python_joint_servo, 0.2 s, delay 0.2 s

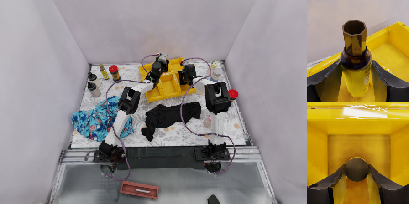R joints 13 124 84 -2 0 1, 541 -183 39, 73 16 -67, 22 -98 0, 28. L joints -31 153 123 29 -8 1, 649 -52 130, 92 -38 -1, -39 -92 -2, 39. Camera -188 19 949, 51 2 -86, -1 -100 -3
right.servo_j([0.221, 2.169, 1.474, -0.034, 0.001, 0.012])
right.gripper.move(0.028)
left.servo_j([-0.544, 2.677, 2.153, 0.507, -0.137, 0.015])
left.gripper.move(0.039)

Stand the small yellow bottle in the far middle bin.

right.servo_j([0.220, 2.175, 1.434, 0.037, 0.009, 0.014])
right.gripper.move(0.000)
left.servo_j([-0.531, 2.757, 2.188, 0.568, -0.123, 0.002])
left.gripper.move(0.000)
